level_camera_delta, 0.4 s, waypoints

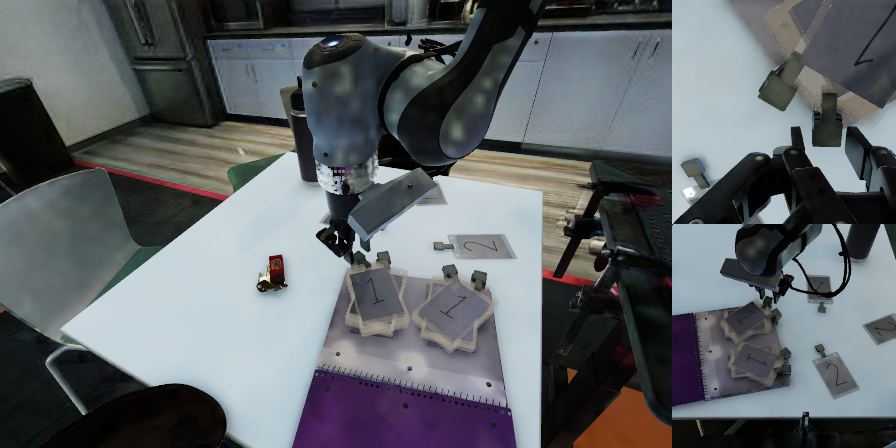R 9 403 439, 6 99 12, -78 12 -61, 36. Camera 467, -5 61 79, 100 7 0

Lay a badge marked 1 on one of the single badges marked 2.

R499498497500501500497
